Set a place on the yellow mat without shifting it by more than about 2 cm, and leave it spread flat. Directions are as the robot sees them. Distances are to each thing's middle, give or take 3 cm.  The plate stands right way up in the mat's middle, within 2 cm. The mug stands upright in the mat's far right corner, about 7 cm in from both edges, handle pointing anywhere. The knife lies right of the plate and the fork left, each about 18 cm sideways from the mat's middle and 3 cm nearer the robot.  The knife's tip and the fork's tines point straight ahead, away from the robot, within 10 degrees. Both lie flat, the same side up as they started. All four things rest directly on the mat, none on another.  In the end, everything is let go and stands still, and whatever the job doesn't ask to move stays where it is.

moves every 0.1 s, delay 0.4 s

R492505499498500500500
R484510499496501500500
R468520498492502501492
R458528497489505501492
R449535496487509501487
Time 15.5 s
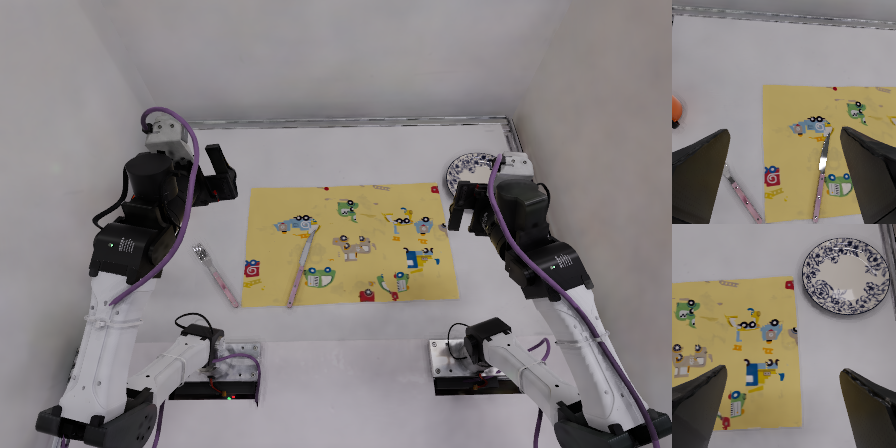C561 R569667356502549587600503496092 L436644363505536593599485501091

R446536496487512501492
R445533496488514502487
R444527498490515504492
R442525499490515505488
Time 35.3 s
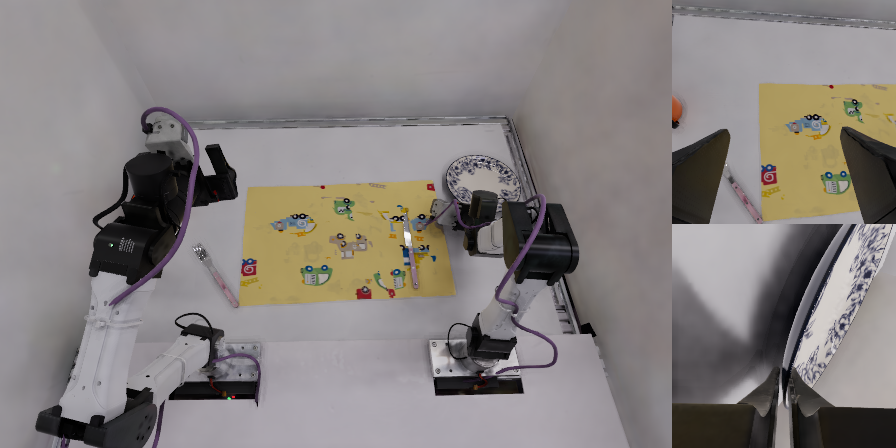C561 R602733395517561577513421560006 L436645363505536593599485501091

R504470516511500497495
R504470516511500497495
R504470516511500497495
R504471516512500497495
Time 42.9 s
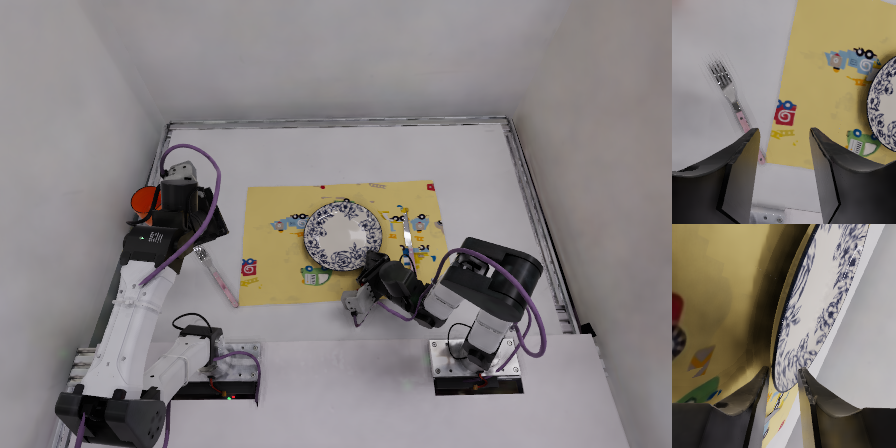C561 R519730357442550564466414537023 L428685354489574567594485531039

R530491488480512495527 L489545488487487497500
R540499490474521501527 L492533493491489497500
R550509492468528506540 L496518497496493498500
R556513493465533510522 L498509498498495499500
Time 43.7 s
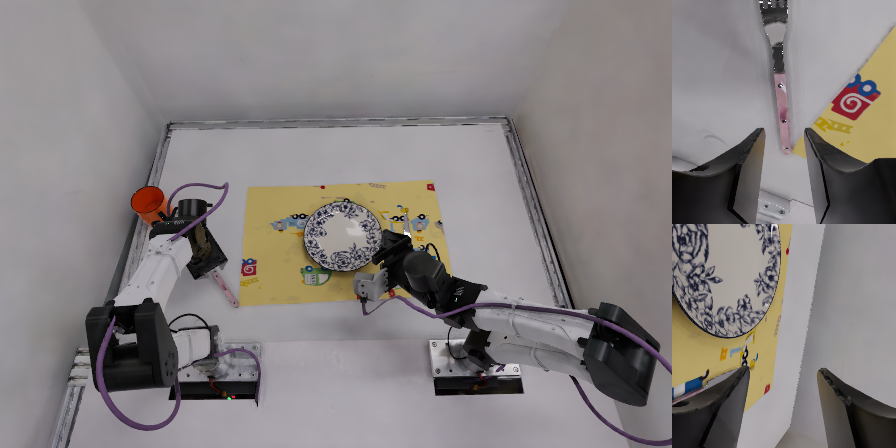C561 R527703354444541572492411545062 L419720344482595525581500559033

R552503490471536523505 L500504494
R548501488472535525500 L500503495
R545499487474534527500 L500502496
R544498486476534529500 L500501497
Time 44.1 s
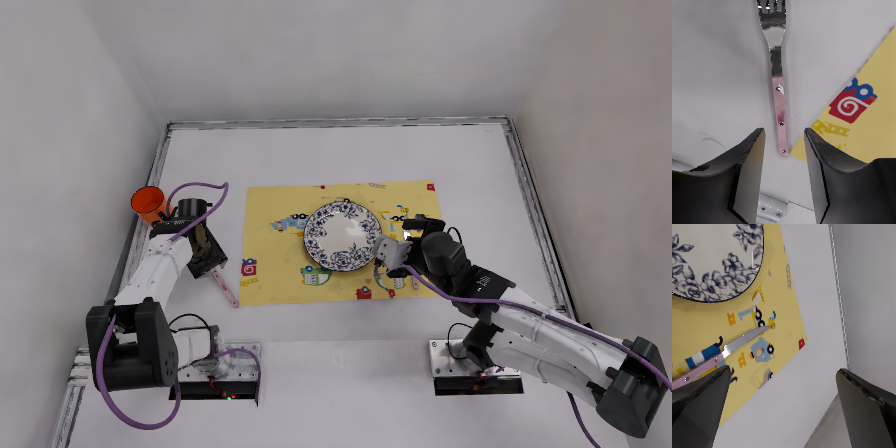C561 R542696357461546580531425558088 L419721345482595526580499560033

R541497486477533530500 L500500497
R539496485478533531500 L500500498
R535496486480531532500 L500500498
R532496486481530532500 L500500498
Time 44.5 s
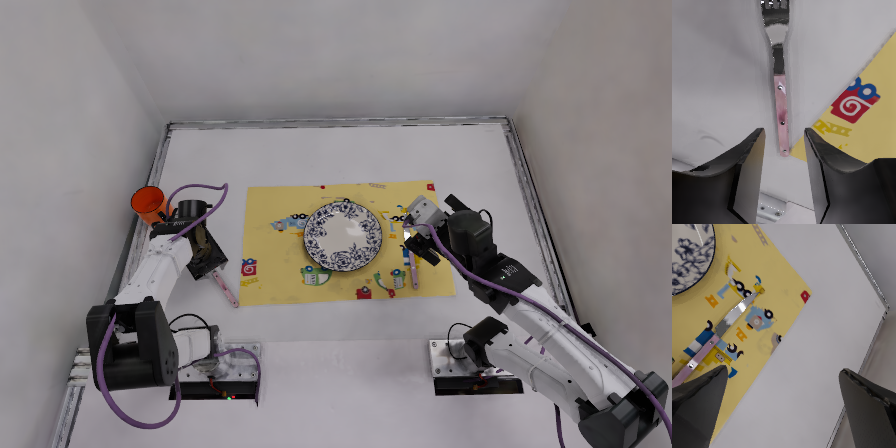C561 R557689359479549584570447548090 L419721344482595525580499561033

R522504485482523528500
R513509485483517524500
R501514484485508517500
R496516484486503512500
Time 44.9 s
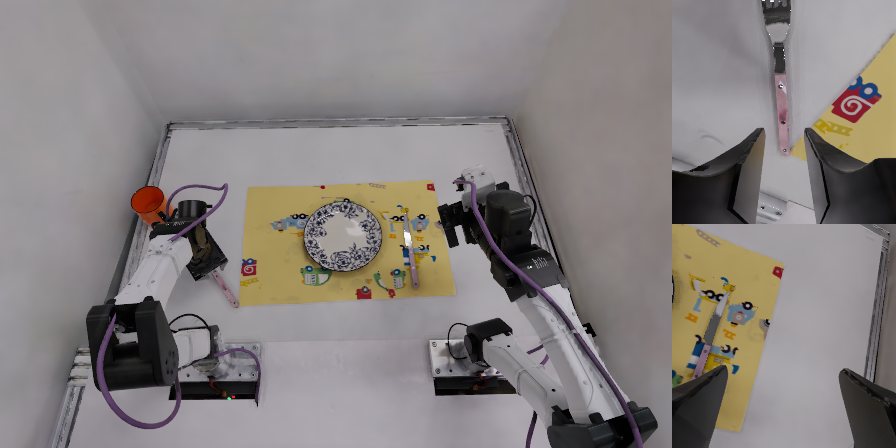C561 R572680360496550586595474519090 L419721344482595525579500561033

R494516485487500508500
R494515486488499506500
R496514487489499505500
R496513488490499504500
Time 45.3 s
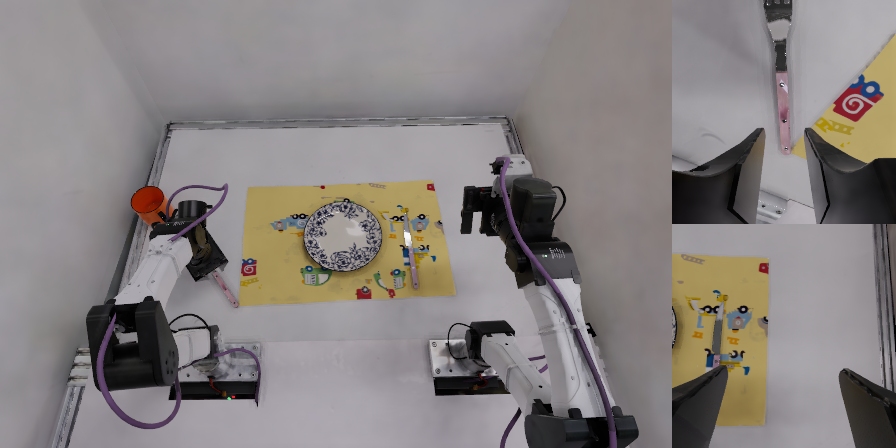C561 R578677360502554584600494501090 L419721343482595524579500561033

R497512488491499503500
R497511489492499502500
R499509491494499501500
R500506494496500500500
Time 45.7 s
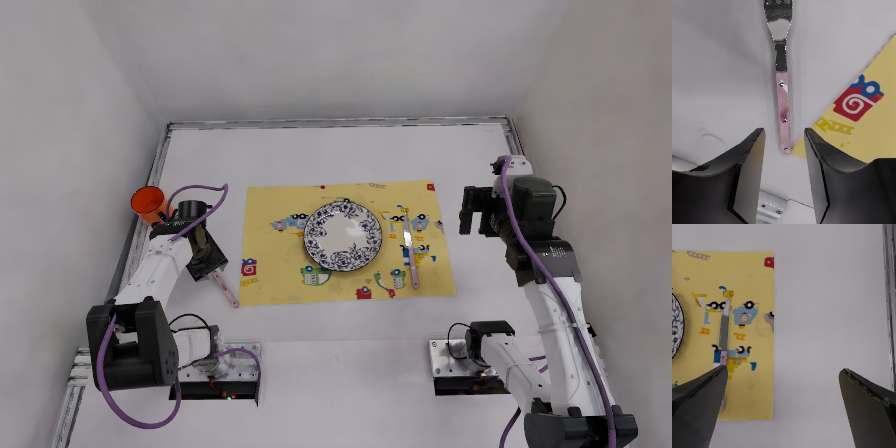C561 R577678359501557582600497501090 L419721343482595524579500561033

R501504497
hold
hold
hold
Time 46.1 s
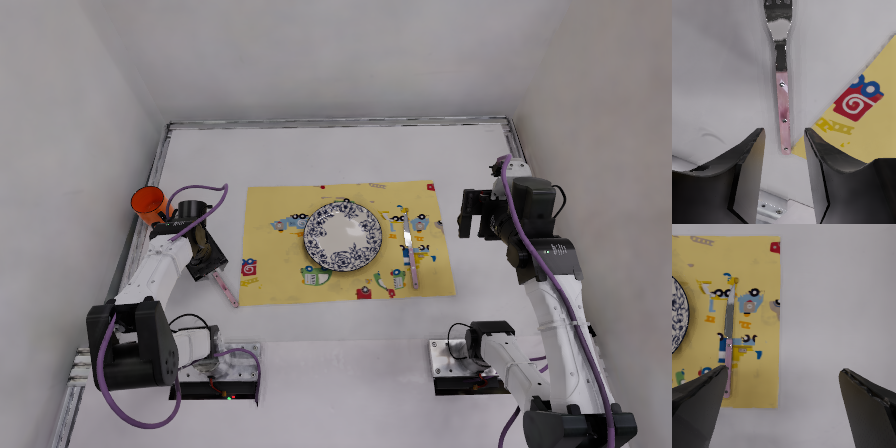C561 R577680357498562579600500502090 L419721343482595524579500561033

hold
L498509501
L497518502
L496529503
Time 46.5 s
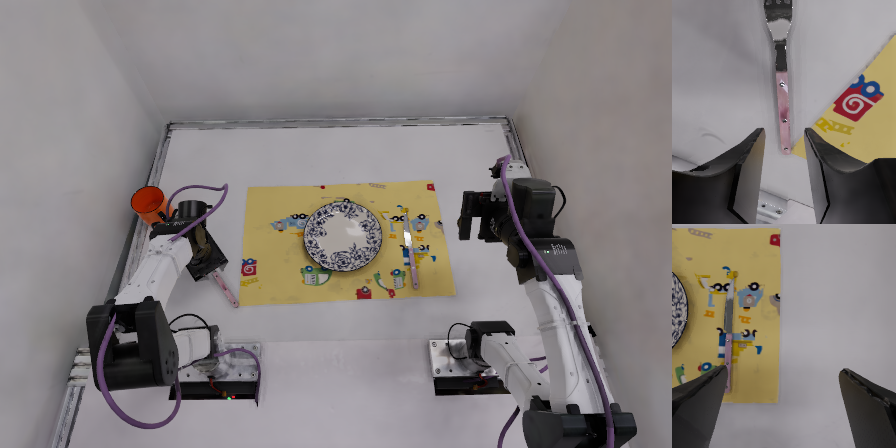C561 R577681356498563577600500502090 L419722343482595524579500561033

L496535505501500500500
L497530509503500501500
L497523512505501501500
L498515514506501501500
L498511513506501501500
L499507510504501501500
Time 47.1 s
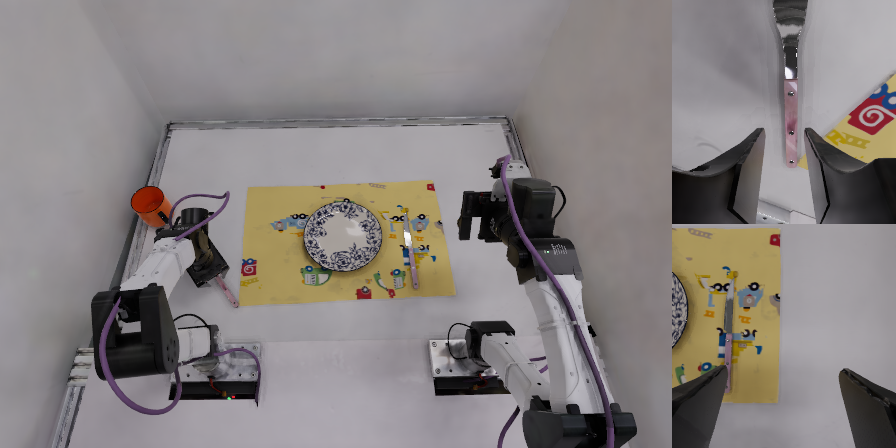C561 R577681356498563577600500502090 L418730341482596519578502562033

L499504507503501501500
L499501505
L499501504
L499501503
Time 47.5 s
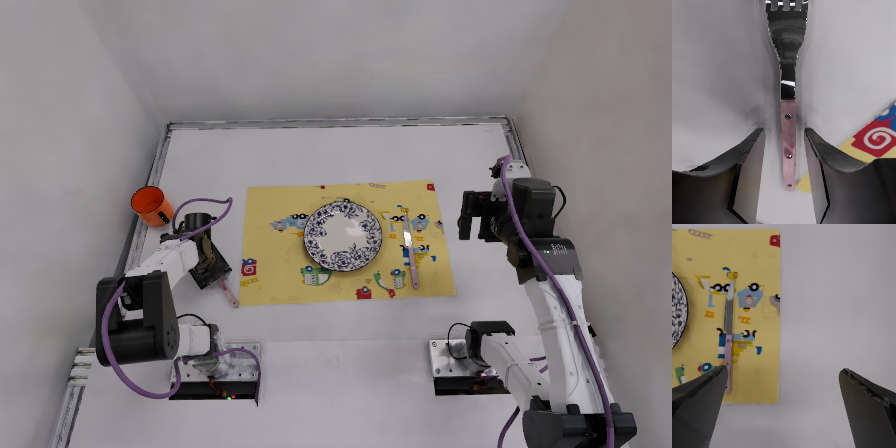C561 R577681356498563578600500502090 L418735343482596521578501562033

L499501503
L499501502
hold
hold
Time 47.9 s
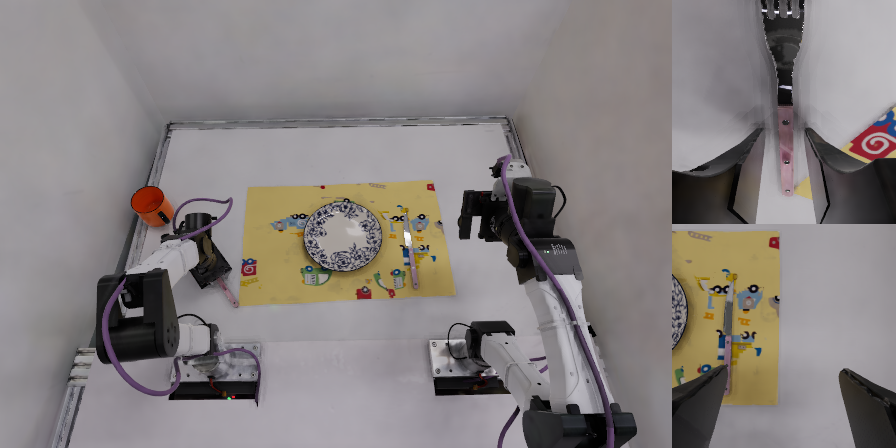C561 R577681357499563578600500502090 L418736344482596522578500562033

hold
hold
L500500499500500500467
L500500499500500500467
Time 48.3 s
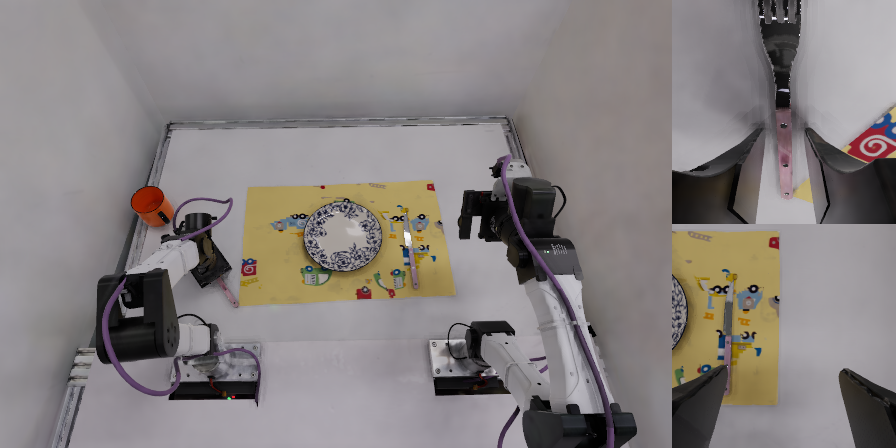C561 R577681357499563578600500502090 L418736344482595524579500562033

L500500499500500500478
L500500500500500500490
L500500500500500500490
L500500500500500500490
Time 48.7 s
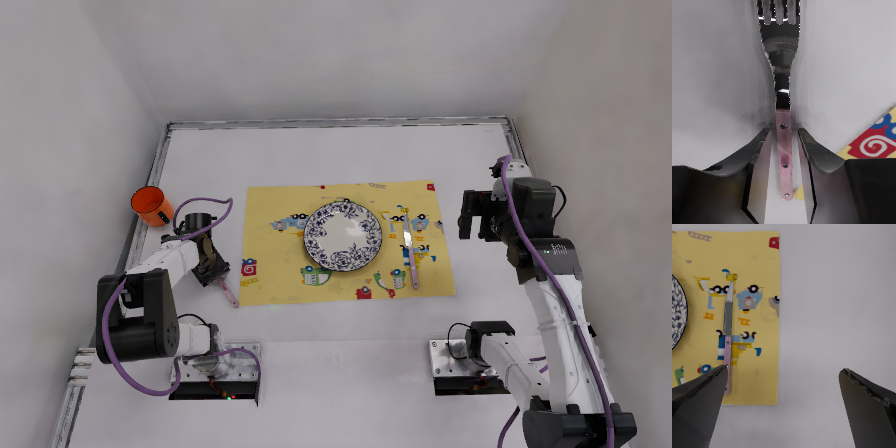C561 R577681357499563578600500502090 L418736344482595524579500562016

L500490500
L500480500
L507464503500503500490
L513450508501506500490
L535455523502515500490
L555470528501524500490
L570487529498530500490
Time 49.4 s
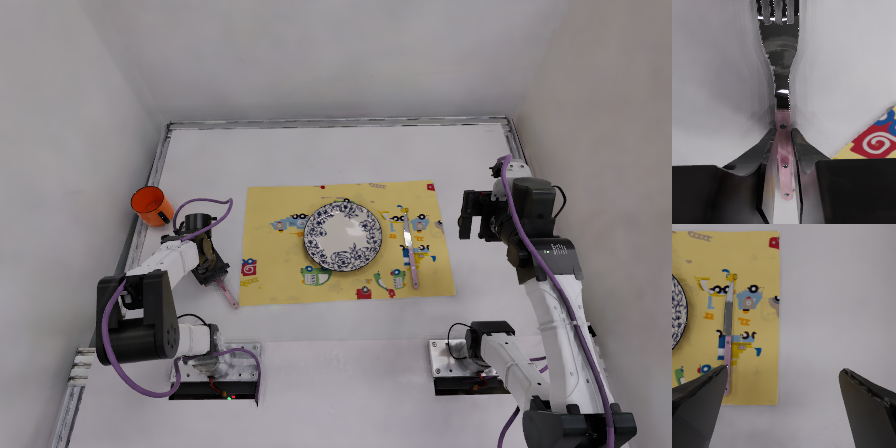C561 R577681357499563578600500502090 L418735343482596522579501561011

L574495530498530500490
L570494535500528500490
L568492538503527499490
L554501535504522498490
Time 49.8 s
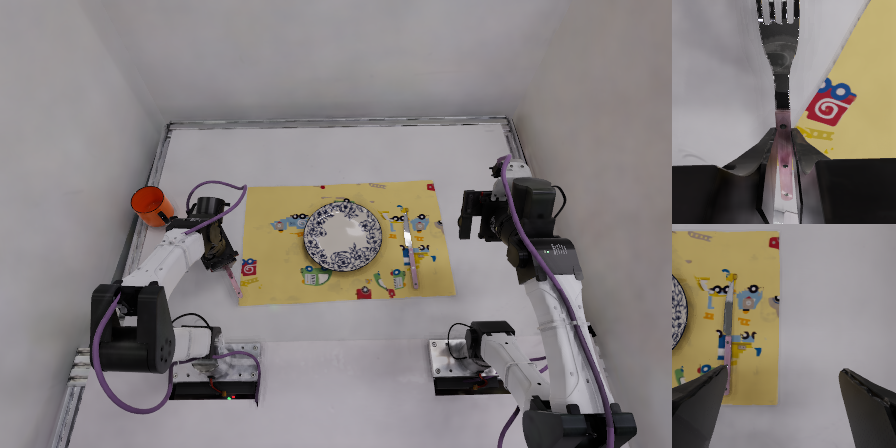C561 R577681357499563578600500502090 L428725349486595528589500545011

L543511530504517498490
L526516521503510497490
L518516518504506497490
L515510516505504496490
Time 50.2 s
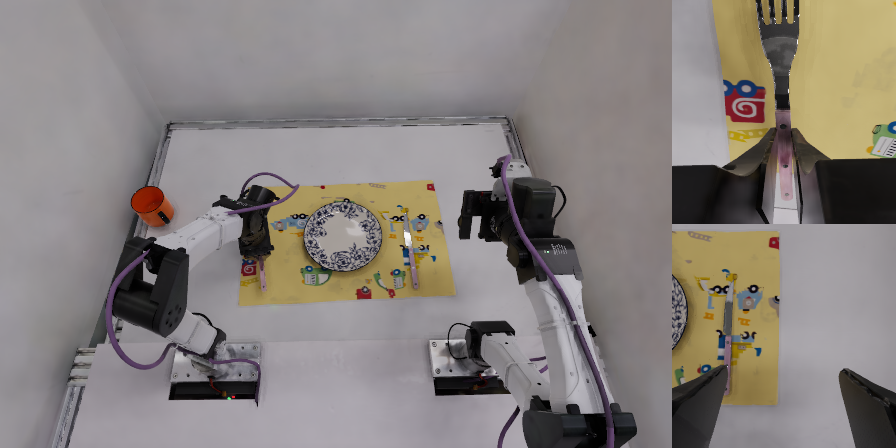C561 R577681357499563578600500502090 L449726357493596527599502516011

L512508514505503496490
L510506508503502497490
L508504503
L507501501
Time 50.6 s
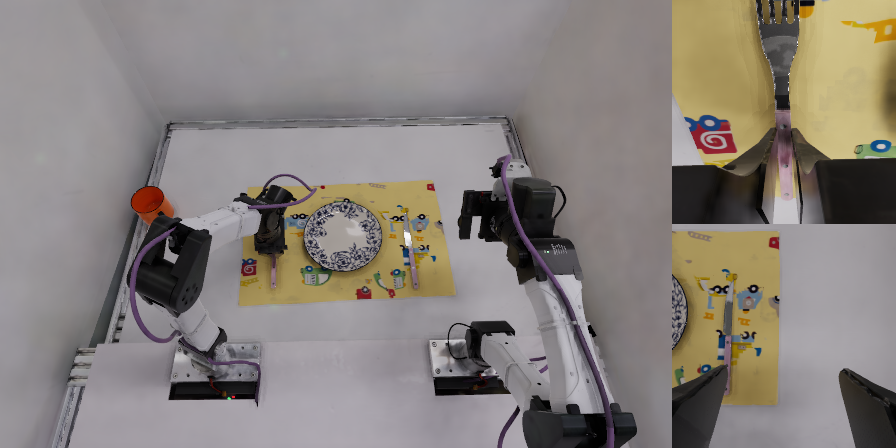C561 R577681357499563578600500502090 L455733361496596527600503506011

L507500501
L506500500
L506500500
L505500500
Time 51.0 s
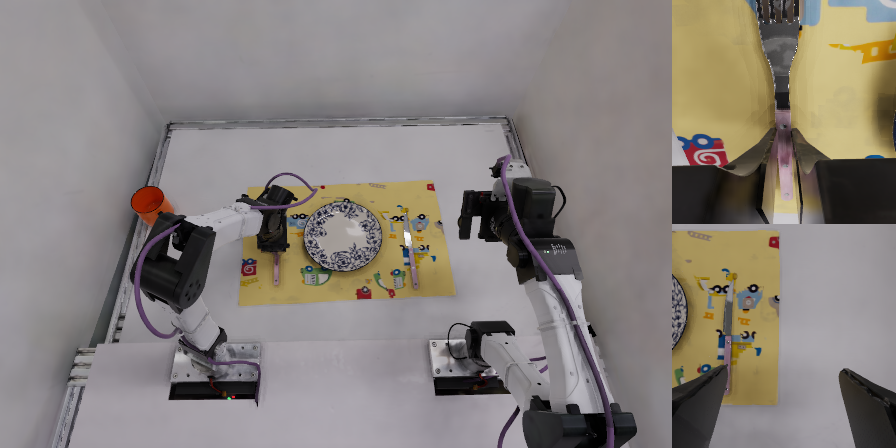C561 R577681357499563578600500502090 L456735364497595530600501505011

L504500500
L502500500
hold
hold
